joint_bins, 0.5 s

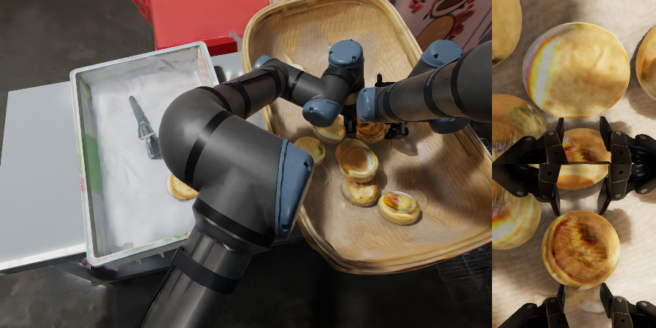R joints -91 -136 -103 -30 91 -84, 616 -433 27, 3 2 -100, 99 -12 3, 48. L joints -122 -159 -54 -48 75 -116, 626 -327 22, -2 -29 -96, 99 -12 2, 49. Camera 72 -11 894, 45 0 -89, -2 -100 -1

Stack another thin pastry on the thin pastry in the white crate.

129 130 128 126 128 129 139 128 129 128 127 128 128 141
